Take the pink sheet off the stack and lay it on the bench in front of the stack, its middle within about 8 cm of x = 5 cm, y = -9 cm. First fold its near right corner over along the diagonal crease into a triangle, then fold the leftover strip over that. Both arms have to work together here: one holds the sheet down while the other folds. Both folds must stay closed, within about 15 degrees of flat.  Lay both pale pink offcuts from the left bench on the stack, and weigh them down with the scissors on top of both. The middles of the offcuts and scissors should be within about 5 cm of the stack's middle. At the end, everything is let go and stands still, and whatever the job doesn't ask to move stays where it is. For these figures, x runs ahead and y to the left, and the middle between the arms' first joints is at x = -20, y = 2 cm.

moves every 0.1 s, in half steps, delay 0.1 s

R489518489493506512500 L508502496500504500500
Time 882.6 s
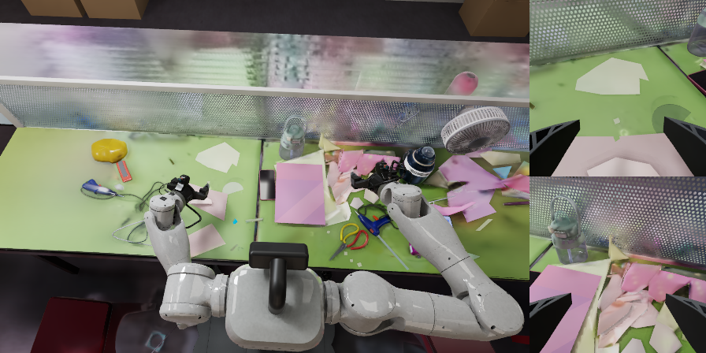C559 R591742394484558580598499520089e630697270 L434773401525558577595501468090e443768283

R479536475485512525500 L516502491500508500500
R474548467482514527494 L525504487500514500494
R476548467482516527495 L531506482500518500494
R474546467482514527494 L531508480498518502492e500500492
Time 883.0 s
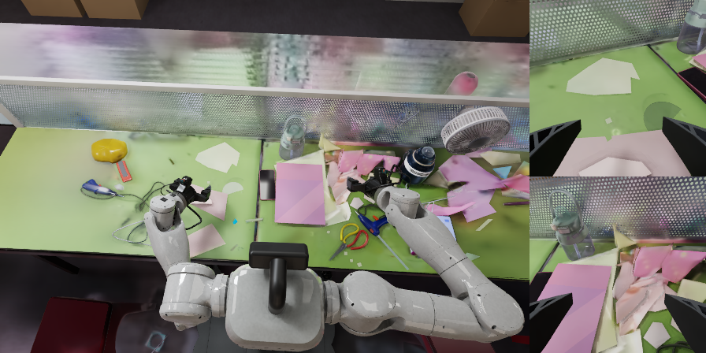C559 R586749390480563575598518511086e630697269 L438774399531558575592501462086e442768281

R476546467482514527500 L531508480498516502494e500500494
R476546469482516527495 L531504484500516500493
R476546467482514527500 L533506482500518500495
R474546467482514527495 L531508482500518500493
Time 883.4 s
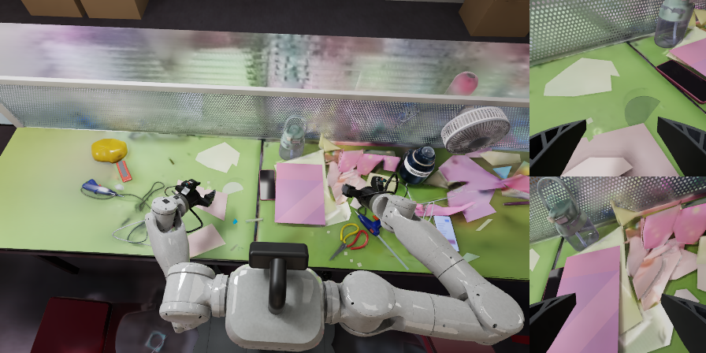C559 R581758383475568569592538496080e630697269 L445775395539559571587502450077e441768280

R476546467482514527500 L531508480498518500495
R474548467482514527494 L531508480498516500493
R474546467482516529500 L531508482500516502495e469492484
R474546467482514529495 L533508480500518500493e463490484
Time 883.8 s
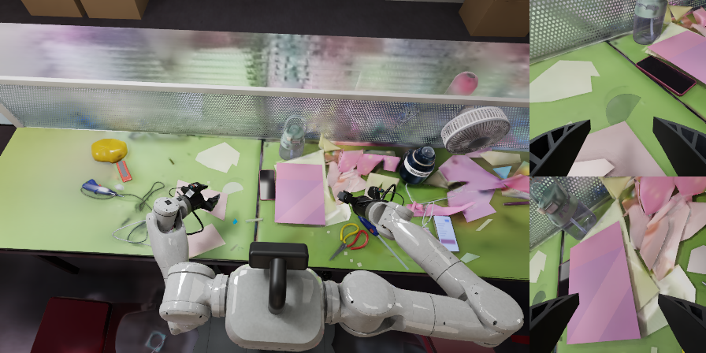C559 R576767377468570564581555481074e630697269 L451776392548559565580501440068e439767278

R474546467482514527500 L529510478498518502495
R478548469482516527495 L529510480498518502493
R476548469482514527500 L531508482498518502495
R476548467482514527495 L531508480498518500493e468488494
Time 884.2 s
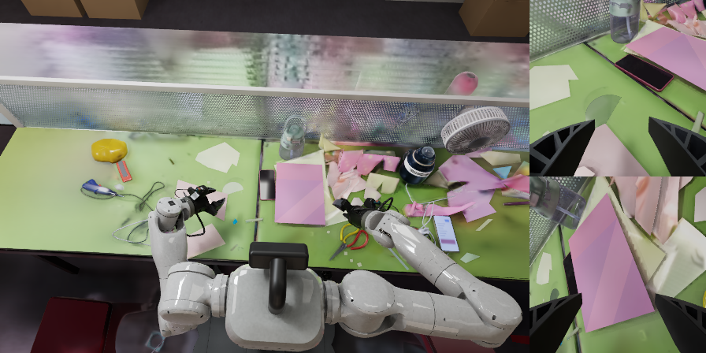C559 R570776371459570558565567465069e630698269 L458777388555559559572502430060e433766276

R476546469482516527500 L533506480500518500495e463486492
R479550477485512521500 L525512481498516502493
R483548489491508515500 L523510485498514502495
R488538493493504510500 L519506489500510500500
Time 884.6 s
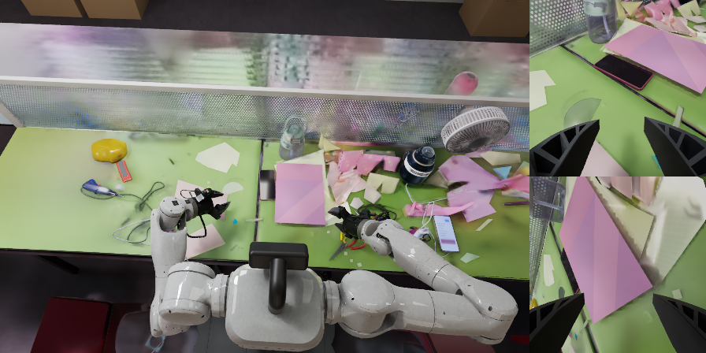C559 R565785366452568555549573452065e630699272 L464779384562560551563501422052e428764275

R492530498 L516502491500508500495e472488498
R494526504 L514502491500508500495e466484498
R496524504 L506508492498506502500
R498520502 L506506496
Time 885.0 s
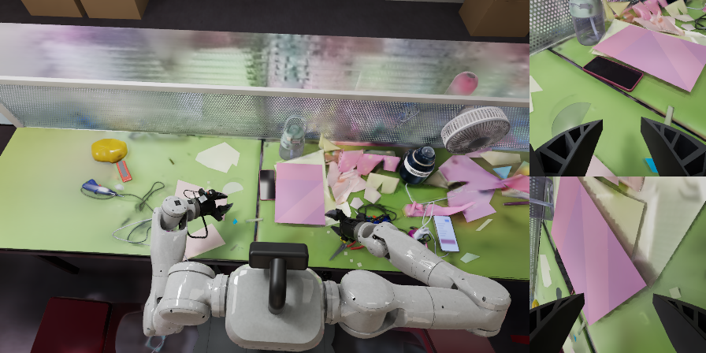C559 R563791366451568554546573450065e630702276 L467779382565560548558502419046e424762275

R498516502 L506502496500504500500
R498514502 L506502496e482490499
R498512502 L506502496500504500500e480490499
R498512502 L504506496
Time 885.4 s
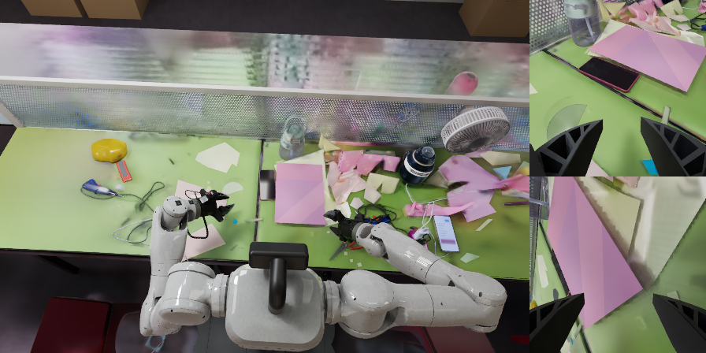C559 R563794367451568554546573450065e630703278 L468779382566559546557502418046e422761275

R498514504 L504502496498504500500
R500510502
R500504500
hold
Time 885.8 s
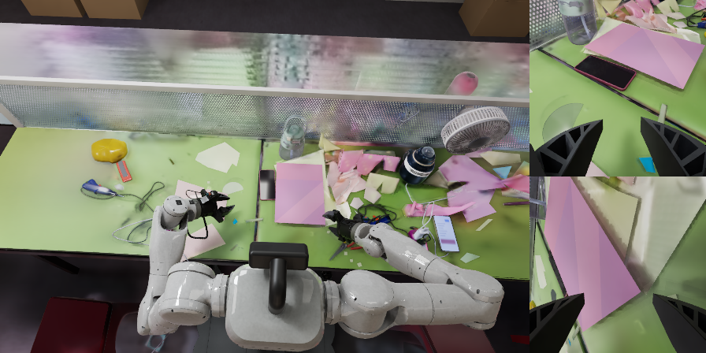C559 R562795367451568554546573450065e630704280 L469780381566560544555501416046e421760275

hold
R500510502
R498518504
R496522506
R496522506
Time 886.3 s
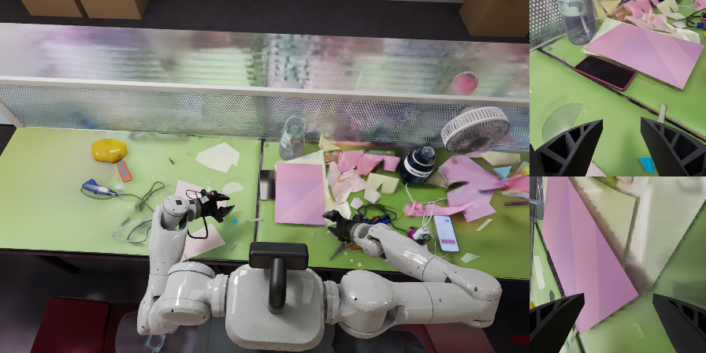C559 R562797368451568554546573450065e629705281 L469780381567560544555501416046e421760275

R491516511
R487510515
R485504517
R487500517
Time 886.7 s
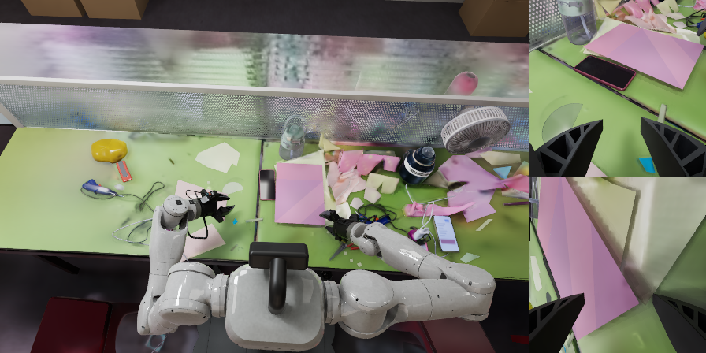C559 R560800370451568554546573449065e629707285 L469780381567560544555501416046e421760275

R491496515
R495494510
R498486508
R498478506
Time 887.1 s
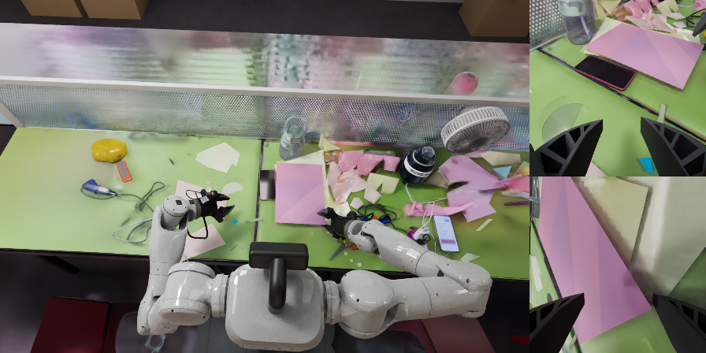C559 R558800372451568554546573449065e628708286 L469780381567560544555501416046e421760275

R498472504502500500488
R498470502502500500488
R498470502500500500476
R498472504500500500481
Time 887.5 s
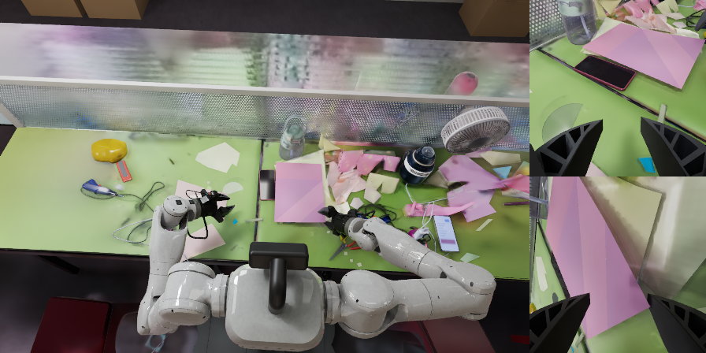C559 R558795372451569554546573449051e629707285 L469780381567560544555501416046e421760275

R498474506500500500472
R496476506500500502480
R494478506502500502471
R494484506502500500479
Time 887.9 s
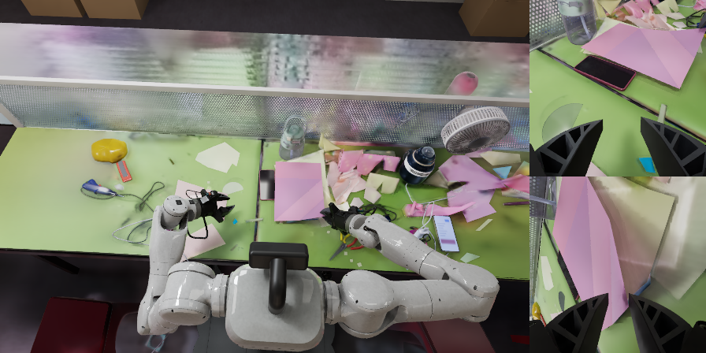C559 R557791373451568554546573449014e629706284 L469780381567560544555501416046e421760275

R498490504500500500493
R500494502
hold
hold
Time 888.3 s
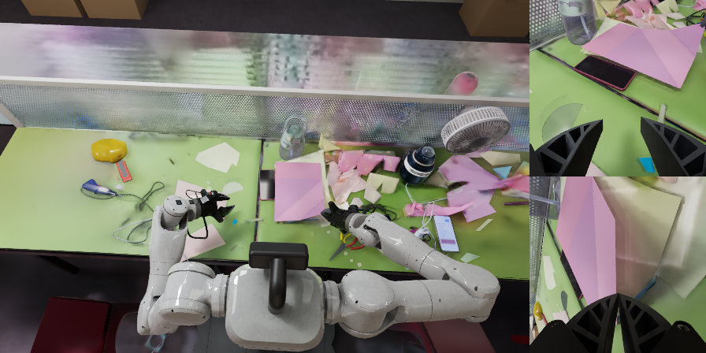C559 R557789374451568554546573449001e629705283 L469780381567560544555501416046e421760275

hold
hold
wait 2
R509502479502492502499 L521506491500508500494
R518504459504484504499 L543512481500516502494
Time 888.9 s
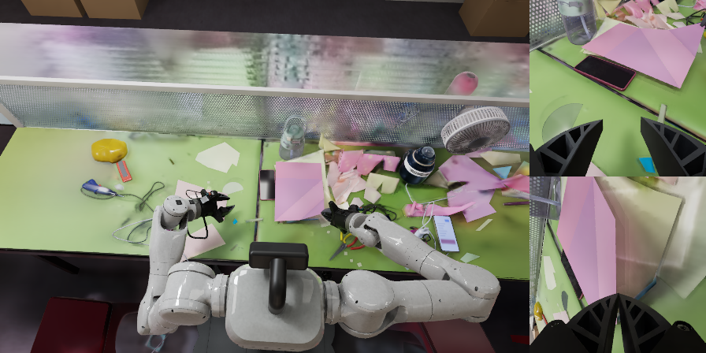C559 R556788373449568554546574451001e629705282 L470780381567560544554501416045e421760276

R531510442502482504499 L557518473500524502487
R536512438502480504499 L560518470500526500489
R535512446502482502499 L553516475498522500494e483490517
R535510446500486502499 L555516475500522502489e479490521
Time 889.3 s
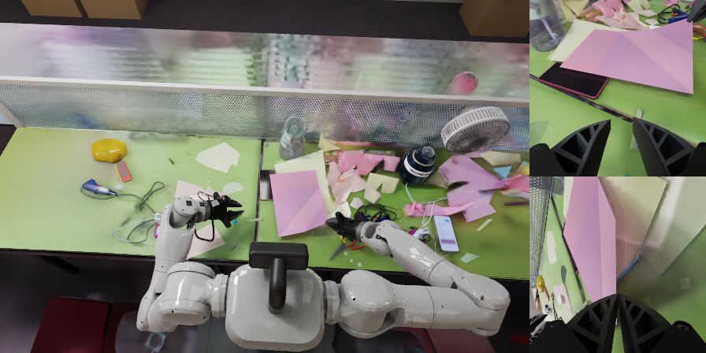C559 R561789362439564547550577461001e630701275 L481783375573560532539500408031e420760278

R535506440500486504499 L557518473500526504490
R535508446500488502499 L553516475500522500495
R533508446500492500499 L553514479500522500490
R533506440502492502499 L561518472498526502490e496496536
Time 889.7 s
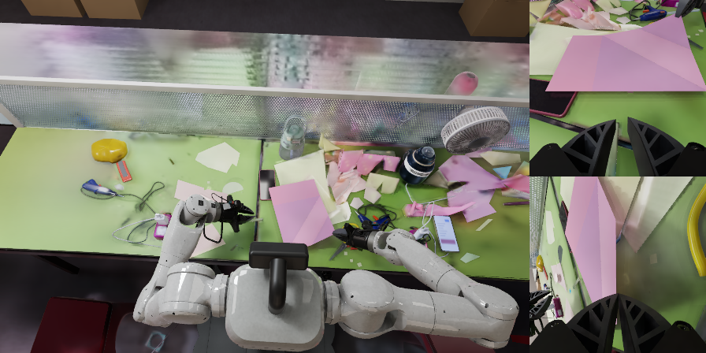C559 R567789351433562541552579467001e630698269 L492787369577561519523501403019e418759282

R531506442500492502499 L555514477500522502494e494494536
R533508444498494500499 L551516481502520502494
R533508442500494500499 L559520479500522500495
R529508448 L553518481500518500500
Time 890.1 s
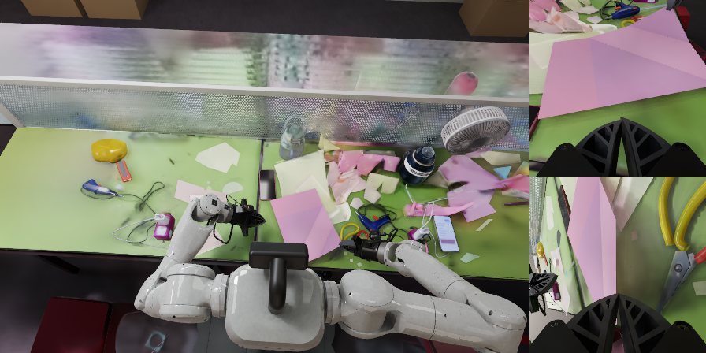C559 R572790339430560538553580472001e629694263 L504791364578562505507500400006e419759289

R524516459 L553522489500512500496
R520524463 L558532491500510500500e517504525
R516524469 L548526493500506498500e511502521
R509512483 L540526496
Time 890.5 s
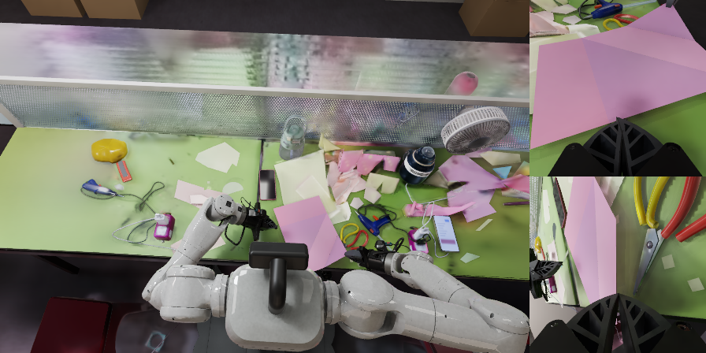C559 R576793331429560537553580472001e628691260 L515796361579562498498500400000e423760294

R504504496 L540528500
R502502498 L538526498
L530520500
L516510501
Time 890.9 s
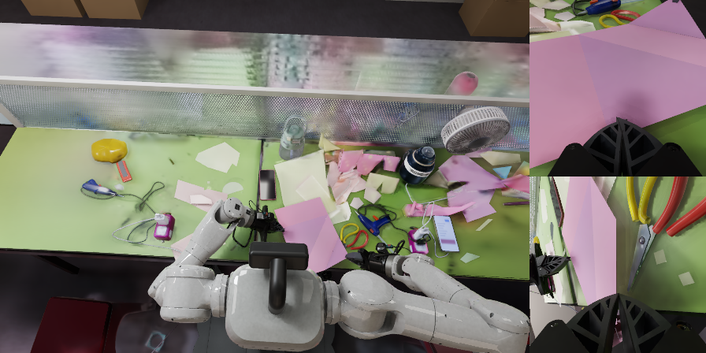C559 R577793330429560537553580472001e628691260 L522802360579561497497499400000e427762295

L510510501
L508516504
L510516501
L508512502
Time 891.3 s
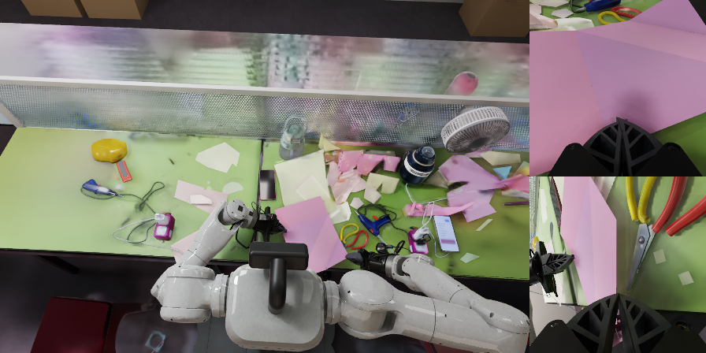C559 R577793330429560537553580472001e628691260 L524804360579561497497499400000e429763295

L506510502
L504510502
L504510502
L504514502
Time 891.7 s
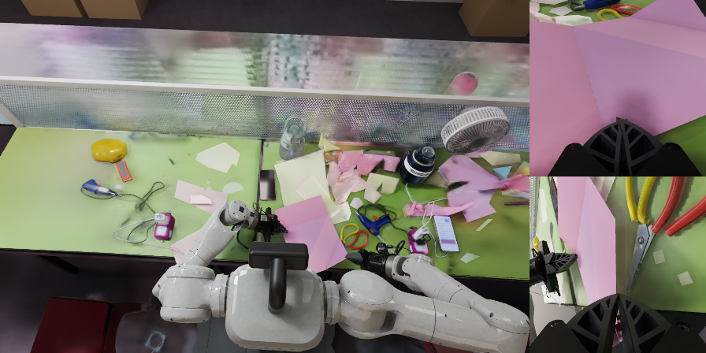C559 R577793330430561537554580472001e628691260 L525806360579561497497500400000e430763295

L502516502
L500514500
L498514500
L498512500
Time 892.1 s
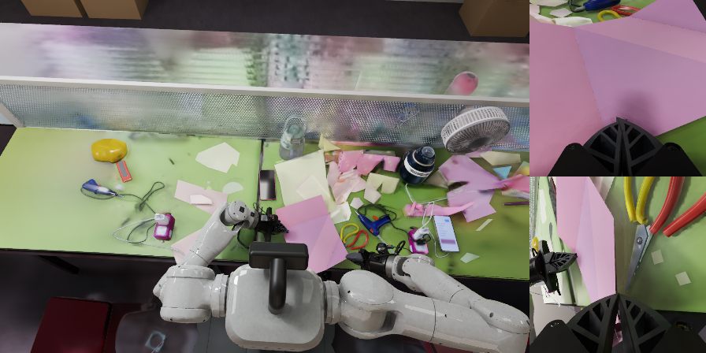C559 R577794330430561537554579472001e628691260 L526806361580560497496500400000e430763296

L498512498
L498512498
L498512500
L498512500
L498512498
L498512498
L498512500
L498512500
L498512498
L498512498
R496482502 L498512500
R492466504 L498512500
R485450513 L498512498
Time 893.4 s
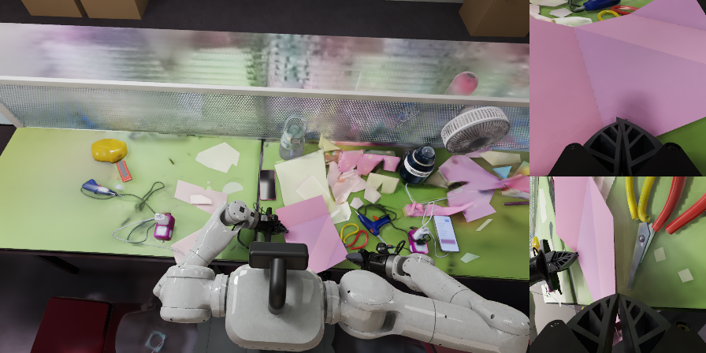C559 R577792330430561536554579471001e627690259 L526806361580560497496500400000e430763296

R475444517 L498512498
R466450534502498498514 L498512498
R459460550502498496510 L498512498
R470474542502500498505 L498512498
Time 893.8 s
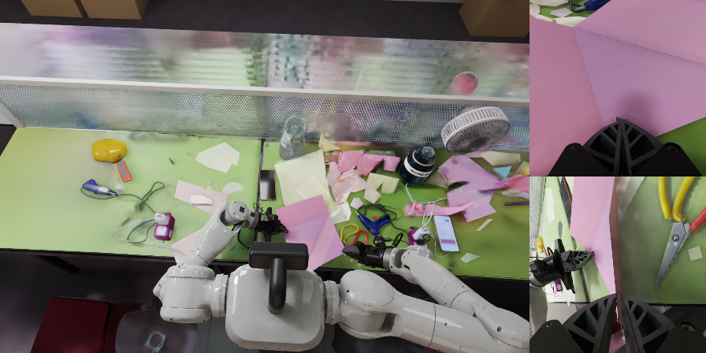C559 R571782334430562536554579470007e626688255 L526806361580560498497501400000e430763296

R466476530502498496516 L498512498
R456472529500498492516 L498512498
R467476524502498496510 L498512498
R467480524502496496518 L498512498
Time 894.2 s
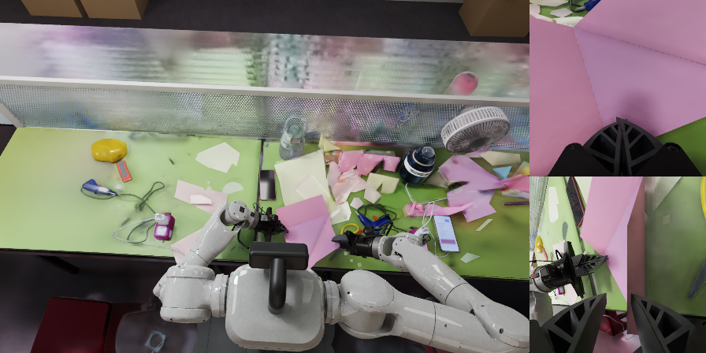C559 R562777340431564534557577470025e627690258 L526806361580560498497501400000e430763296

R456478531500496494517 L498512498
R463478524502496496510 L498512498
R463486522502492496511 L498512498
R454488531500488494510 L498512498
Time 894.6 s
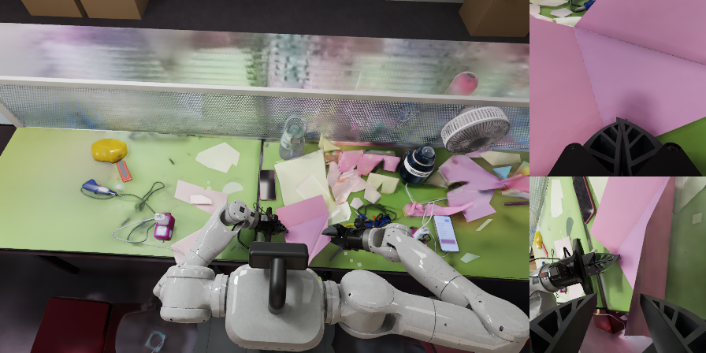C559 R554774344432566531560575471044e628693263 L526806361580560498497501400000e430763296

R442490533500482494506 L498512498
R446500533500480494500 L498512498
R450512533502484496500 L498512498
R454518533502486498500 L498512498
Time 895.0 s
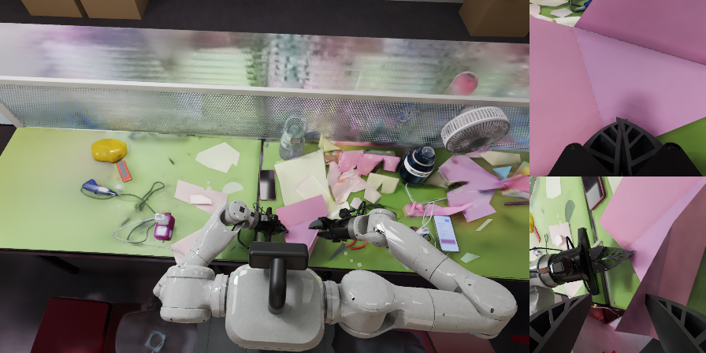C559 R543774349431569521566572478051e630700275 L526806361580560498497501400000e430763296

R460530528500492498500 L498512498
R462540530500500496500 L498512498
R471556522500502492500 L498512498
R479562515497500490500 L498512498
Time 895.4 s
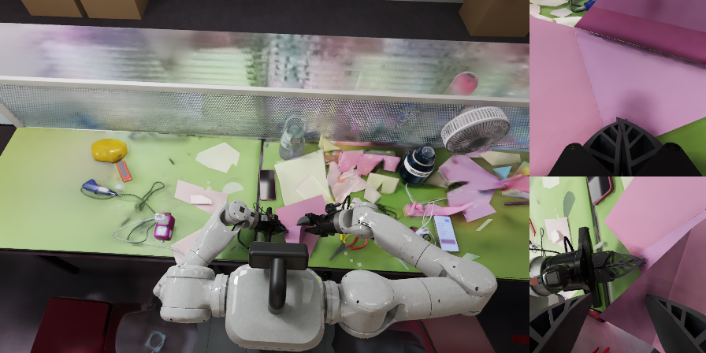C559 R534780354432571518568571482051e628707288 L526806361580560498497500400000e430763296

R504568504497500488480 L498512498
R524570497497502488480 L498512498
R534564492495504488487 L496512498
R548556491495504486478 L496502502
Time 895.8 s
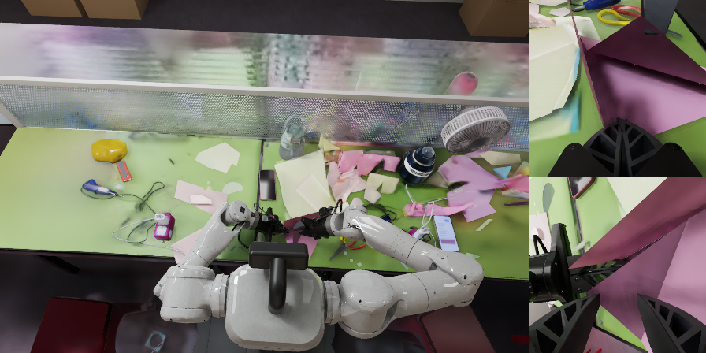C559 R533792353436575517572566481034e627712293 L526807361580560498497500400000e430763296

R551550487497502486480 L496494504
R543538489497502490489 L496494504
R534526472498502492484 L478494499
R535524452500502492486 L462492494
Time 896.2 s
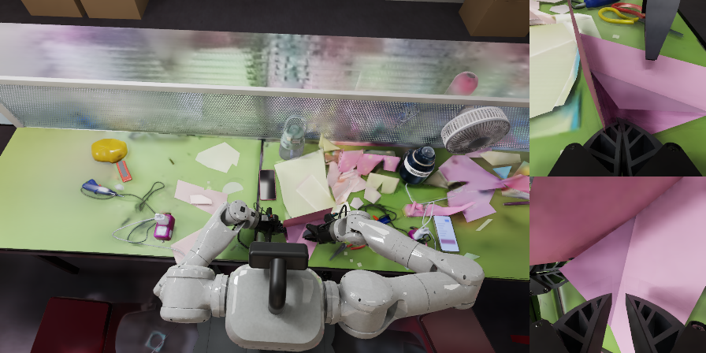C559 R540800350441580515577560480009e627711291 L525807361579562498497499400000e430763296

R529522450498502494500 L463492492
R517522475 L462490504
R508522498 L455488517
R506520504 L458490540
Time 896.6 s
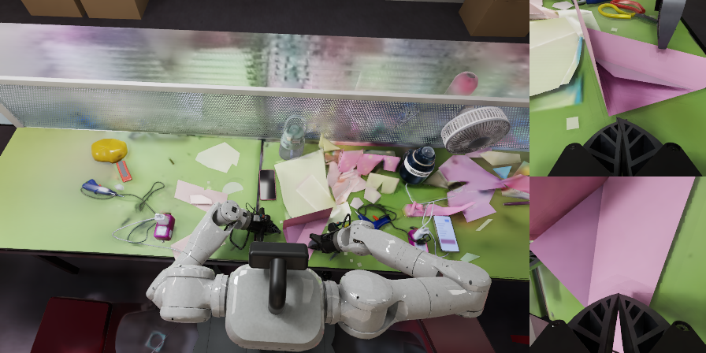C559 R544804342444581514579558479000e628710287 L516806361579562497497499400000e425761294

R508514506 L473490554
R508510506 L487488545
R508508506 L494488538
R506506504 L498492534
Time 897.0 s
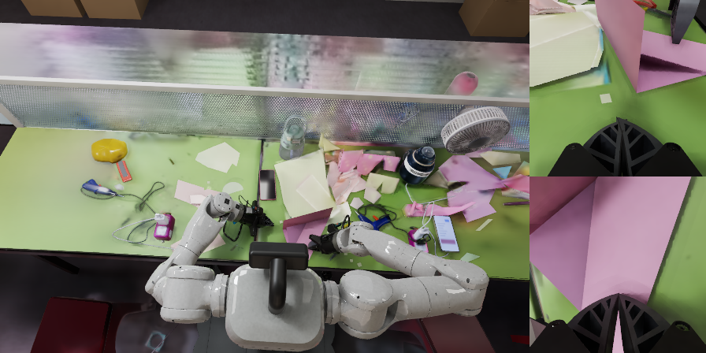C559 R544806342444581514579558479000e628711287 L510806369578562498498499400000e424760299

R506506504 L500490532
R506506504 L501490524
R506506504 L501490520e493488524
R506506504 L503492516e491488523
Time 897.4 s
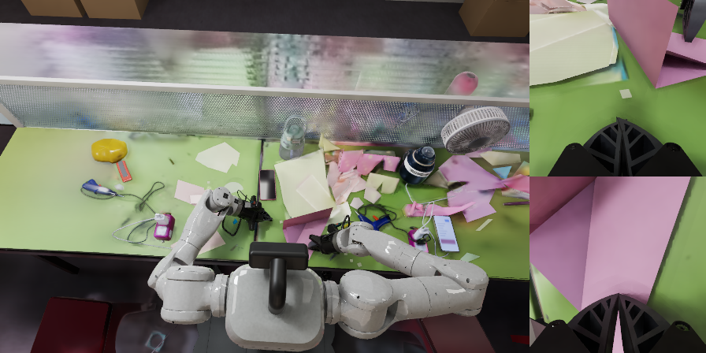C559 R544806342444581514578558479000e628711288 L509806374579562498498499400000e426759303

R506506504 L497494516
R506506504 L501492516
R506506504 L501492514
R506506504 L503492512
